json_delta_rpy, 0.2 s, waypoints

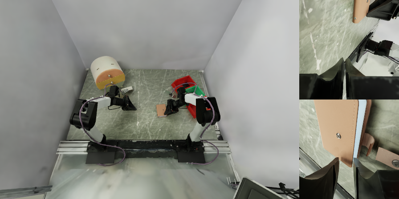R 252 -158 31, 2 64 -76, 11 -76 -64, 23. L 265 91 86, 13 -85 -50, 9 -50 86, 0. Camera -188 9 956, 52 -3 -85, -1 -100 3

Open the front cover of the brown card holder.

{"right": {"position": {"x": 20.6, "y": 69.8, "z": 60.0}, "rotation": {"roll": -25.9, "pitch": -6.1, "yaw": 2.2}, "grip": 0.25}, "left": {"position": {"x": 0.3, "y": 0.0, "z": -0.4}, "rotation": {"roll": 0.2, "pitch": 0.1, "yaw": 0.2}}}
